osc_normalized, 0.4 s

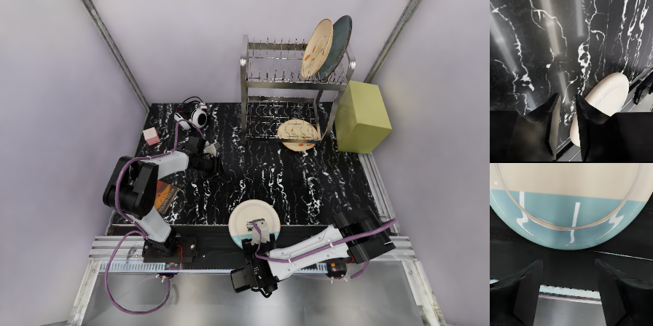R -21 -32 50, 56 7 -83, 18 -98 3, 59. L 271 109 51, 14 -65 -75, -10 -76 64, 19. Camera -119 10 853, 51 1 -86, 0 -100 -1

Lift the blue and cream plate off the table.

[0.107, -0.061, 0.079, 0.001, 0.031, 0.305, -0.37, -0.364, 0.020, 0.047, -0.018, 0.121, -0.012, 0.12]
